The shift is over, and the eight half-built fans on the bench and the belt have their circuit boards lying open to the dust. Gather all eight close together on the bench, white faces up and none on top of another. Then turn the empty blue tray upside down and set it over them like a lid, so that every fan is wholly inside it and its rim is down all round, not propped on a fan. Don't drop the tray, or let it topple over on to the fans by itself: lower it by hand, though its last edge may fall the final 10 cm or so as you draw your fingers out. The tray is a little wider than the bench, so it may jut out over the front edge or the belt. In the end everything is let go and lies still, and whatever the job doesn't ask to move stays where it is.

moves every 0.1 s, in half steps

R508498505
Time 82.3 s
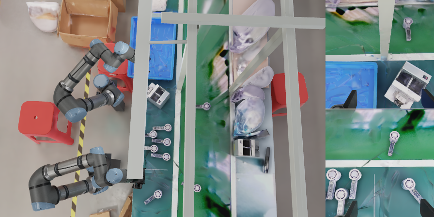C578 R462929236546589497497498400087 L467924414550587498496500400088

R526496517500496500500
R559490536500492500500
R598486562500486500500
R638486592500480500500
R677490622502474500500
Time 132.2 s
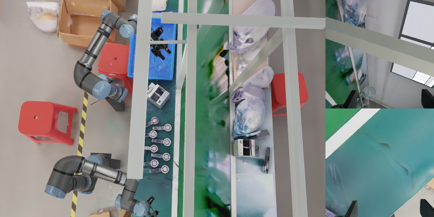C578 R463981185506600494432499427087 L498894420571523434541409512088

L586422708392430515500
L582434743388424517500
L560454701412440515500
L551470718412438515500
L538486725414440516500
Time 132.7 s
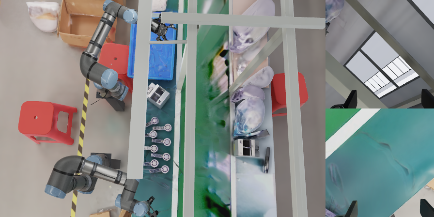C578 R463981185506600494432499427087 L509885450590500456533434567088

L529500736414438516500
L517514733418438516500
L507524712426444513500
L499528677441452512500
L495524630457466508500
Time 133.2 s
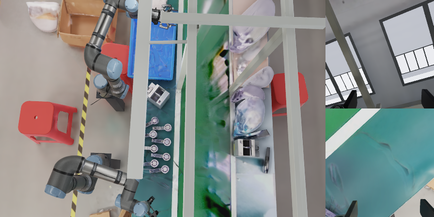C578 R463981185506600494432499427087 L512886482599495486512469594088

L495518586473478505500
L497510550484488502500
L497506526492494501500
L499502514
L499502506
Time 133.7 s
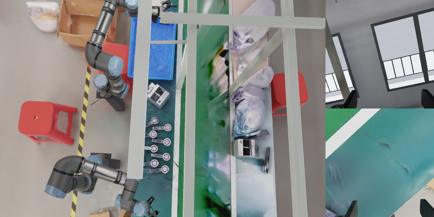C578 R463981185506600494432499427087 L512888490600496493506478597088

L500500504
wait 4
L504502502498498502500
L511510513488496503500
L523524528475492506500
L540542546459486510500
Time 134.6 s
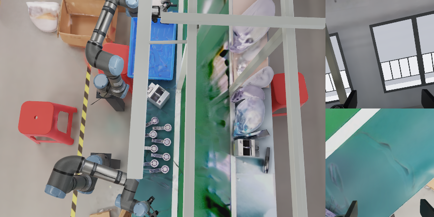C578 R463981185506600494432499427087 L513889493600497496504482598088

L556566562442480514500
L569596577426474521500
L580630586413468530500
L586666589402462536500
L588702583393456546500
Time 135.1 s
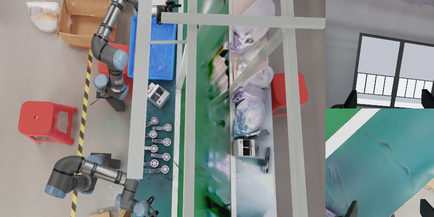C578 R463981185506600494432499427087 L523904505599510509489521597088

L581738570388450555500
L562694546415462546500
L549716529414458552500
L535738512416456560500
L521770492412450574500
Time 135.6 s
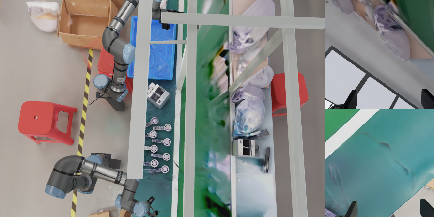C578 R463981185506600494432499427087 L532937513589543518458557571088

L511718487432460562500
L493730469435458570500
L473730451438458576500
L454740435439454588500
L433738421444454597500
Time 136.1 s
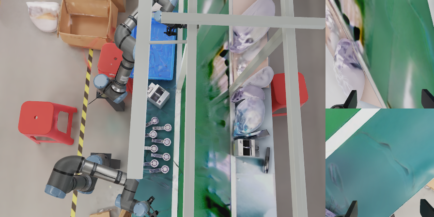C578 R463981185506600494432499427087 L531973508561578514423553535088

L418720413452458600500
L408692411462462599500
L404660416471470594500
L409626425480476584500
L418596436487482573500
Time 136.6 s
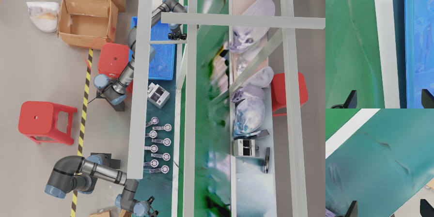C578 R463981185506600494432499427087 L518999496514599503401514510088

L433570449492488560500
L451546463496492544500
L468528477497496528500
L483516486498498516500
L491508491499500508500
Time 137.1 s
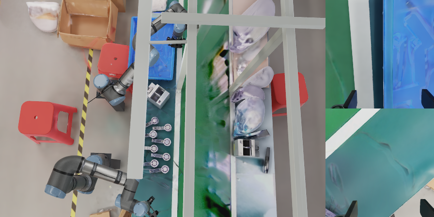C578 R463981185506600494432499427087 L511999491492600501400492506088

L496504496
L498502496
hold
hold
hold
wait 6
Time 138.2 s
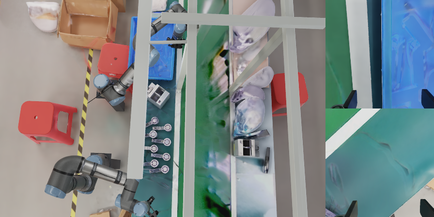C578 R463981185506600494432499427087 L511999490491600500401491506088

L500510502500500500478
L500522500500500500478
L498530500500500500478
L496540500
L496546500500500500470
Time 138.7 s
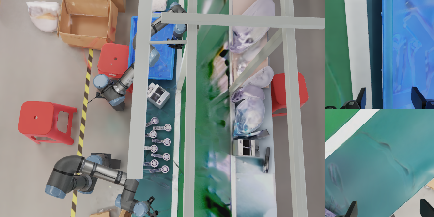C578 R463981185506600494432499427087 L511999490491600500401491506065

L496548502500500500478
L496550502500500500478
L496550502500500500478
L494552501500500500492
L494544501
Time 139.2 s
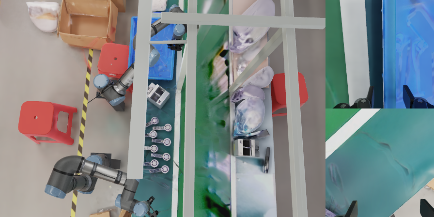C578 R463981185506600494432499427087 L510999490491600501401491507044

L496540502500498500490
L496536502500498500490
L496526502500498500460
L498518502500498500460
L498512502500500500464
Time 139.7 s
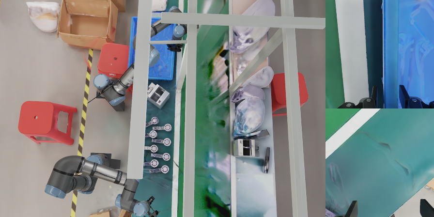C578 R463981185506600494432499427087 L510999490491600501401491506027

L498508502500500500466
L498504502500500500480
L502498502500500500484
L502500502500500500484
L502500502500500500484
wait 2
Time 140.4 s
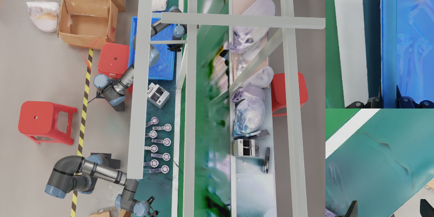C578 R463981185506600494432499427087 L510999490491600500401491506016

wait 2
L504488502500500496490
L510476501499500492490
L518448502500500484490
L524422500500500476490
L528390501499500470490
L530368501500500464490
L526346501500500460490
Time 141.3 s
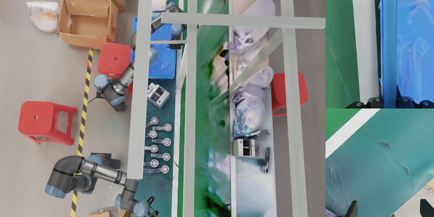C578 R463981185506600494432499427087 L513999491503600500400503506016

L522330500498500458490
L512318499499500452490
L506358499500500462490
L498354498500500458490
L492358499499500452490
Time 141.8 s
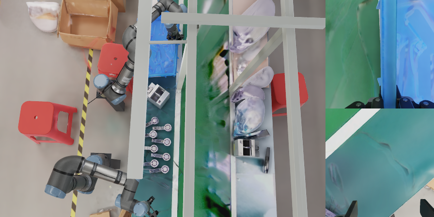C578 R463981185506600494432499427087 L515988491525597499403525506015

L484350498499500446490
L480350500498500440490
L474350499498500436490
L472360499499500434490
L472368499499500434490
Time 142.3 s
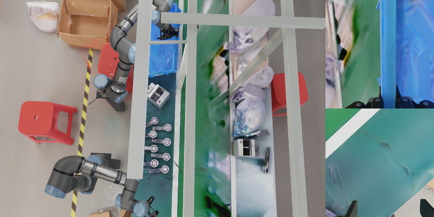C578 R463981185506600494432499427087 L513967491553585498416553506015

L472380499501500434490
L470390497501500434490
L474410497500500440490
L478428498499500448490
L482444496500500456490
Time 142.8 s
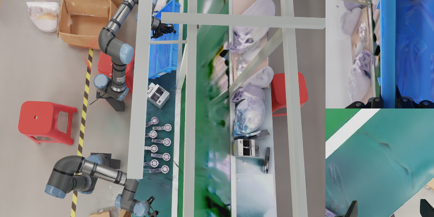C578 R463981185506600494432499427087 L509953491576565498435576505015

L484454496500500460490
L486450497500500462490
L486446499500500464490
L486440499500500464490
L486436499500500464490
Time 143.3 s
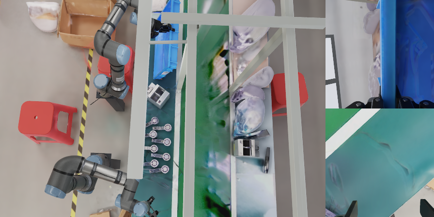C578 R463981185506600494432499427087 L507945491588547498453588505015

L486426497500500464490
L486418497500500464490
L488412497500500464490
L488408497500500464490
L488402497499500466490
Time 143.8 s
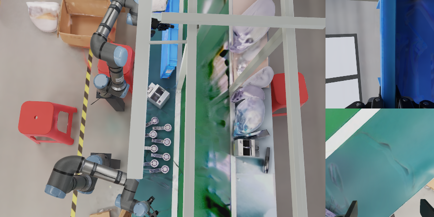C578 R463981185506600494432499427087 L506935491595531498469595505015

L488398497499500466490
L486394497499500468490
L486392497499500468490
L488416495498500476490
L492442495500502484490
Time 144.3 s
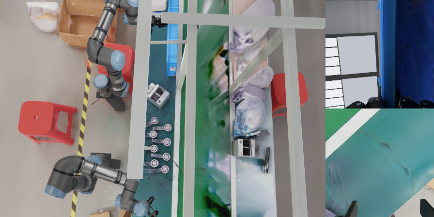C578 R463981185506600494432499427087 L504919491599513498487599504015

L494466495499502492490
L496482496
L498490498
L498492498
L498494498
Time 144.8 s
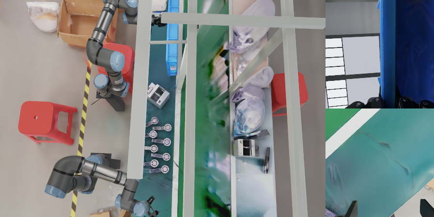C578 R463981185506600494432499427087 L503916491599511497489599503015

L498496498
hold
hold
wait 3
L498454500501500506490
L494406497501500514490
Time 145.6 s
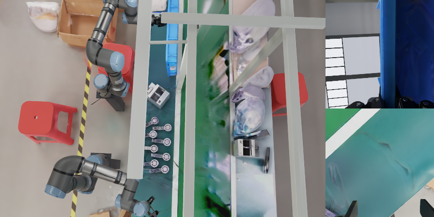C578 R463981185506600494432499427087 L503914490599511497489599504015

L489374485500498516490
L484358474501500514490
L484384462499500510490
L486416456499500506490
L488446455
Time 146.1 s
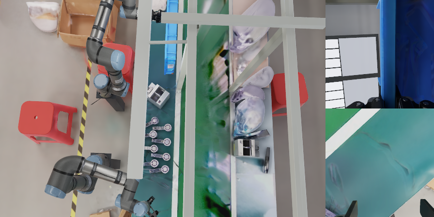C578 R463981185506600494432499427087 L501897487598518497483598504015

L493464453
L495474453
L495480451
L495484451
L496488457
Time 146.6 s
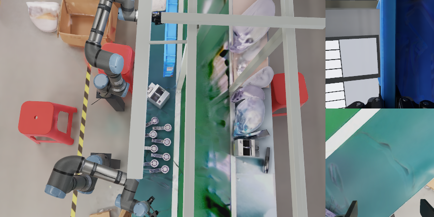C578 R463981185506600494432499427087 L500892481598518498482598504015

L498492458
L498496456
L499498454
L499498452
L499500450
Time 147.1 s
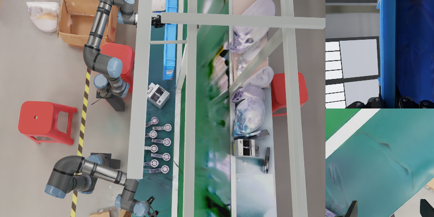C578 R463981185506600494432499427087 L500891473598518498482598504015

L499500450
L501500450
L501500454
L501500454
L501502454
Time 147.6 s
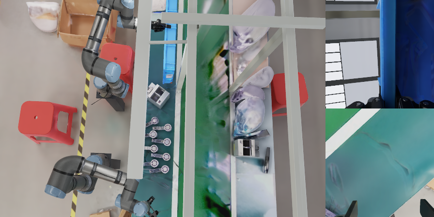C578 R463981185506600494432499427087 L499891467598518498482598504015

L499502452
L499502452
L499502450
L499502450
L499502450
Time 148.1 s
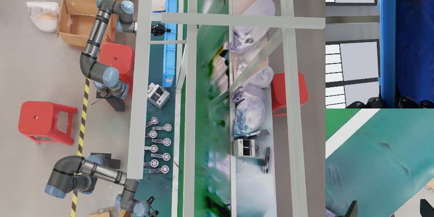C578 R463981185506600494432499427087 L499891459598518498482598504015

L500502456
L500502456
L500502456
L501502454
L501502452
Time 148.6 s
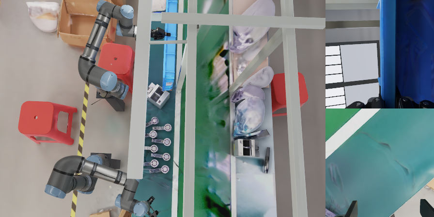C578 R463981185506600494432499427087 L499891452598518498482598504015

L499502450
L499502450
L499502450
L500502458
L500502458
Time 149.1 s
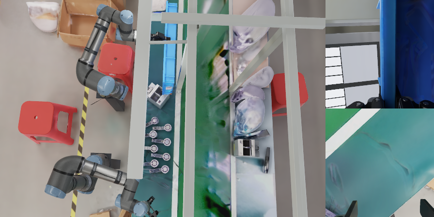C578 R463981185506600494432499427087 L499891445598518498482598504015

L500502458
L499502454
L499502452500502500490
L499502450
L499502450
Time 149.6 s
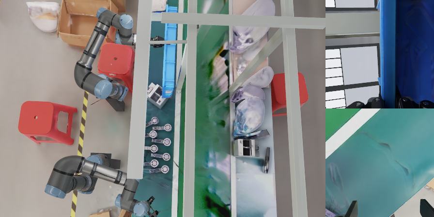C578 R463981185506600494432499427087 L498891439598518497482598504015

L499502450
L500502458
L500502458
L500502458
L501502454
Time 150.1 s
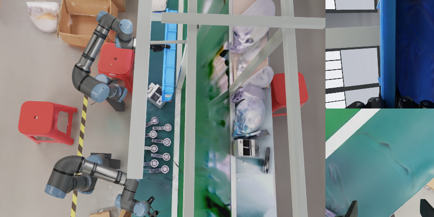C578 R463981185506600494432499427087 L498891431598518497482598505015

L499502452
L499502450
L499502450500502500490
L499502450
L500502458
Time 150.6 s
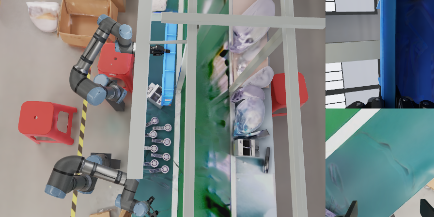C578 R463981185506600494432499427087 L498891425598518497482598505015

L500502458
L500502458
L501502454
L499502452
L499502452
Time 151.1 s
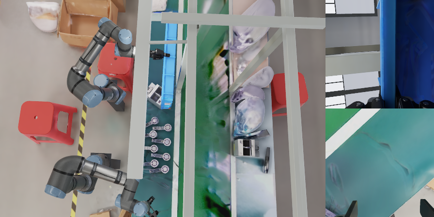C578 R463981185506600494432499427087 L498891417598518496482598505015

L499502450
L499500450
L500500458
L500500458
L500502458
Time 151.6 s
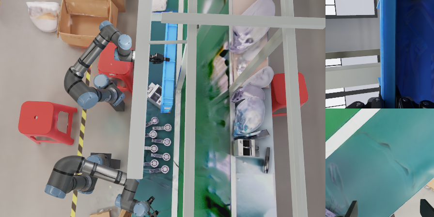C578 R463981185506600494432499427087 L498891411598518496482598505015

L500502456
L499502452
L499502452
L499500450
L499500450
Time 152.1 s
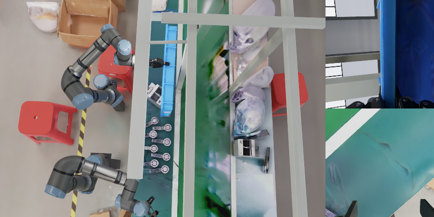C578 R463981185506600494432499427087 L497891404598518496482598505015

L500500458498502500490
L500500458
L500502458
L501502454
L501502452
